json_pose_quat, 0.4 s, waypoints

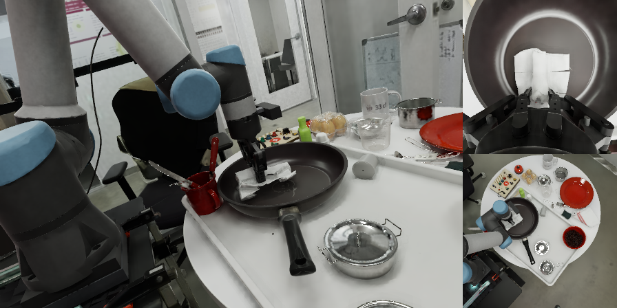R 397 84 58, 1 0 -100, -12 -99 0, 28. Camera 178 -471 350, 27 90 -35, 88 -38 -28
{"arm": {"position": [0.397, 0.084, 0.058], "rotation": [0.002, -0.998, 0.058, -0.003], "gripper": 0.028}}

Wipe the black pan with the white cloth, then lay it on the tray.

{"arm": {"position": [0.385, 0.034, 0.056], "rotation": [0.003, -0.998, 0.057, 0.001], "gripper": 0.000}}
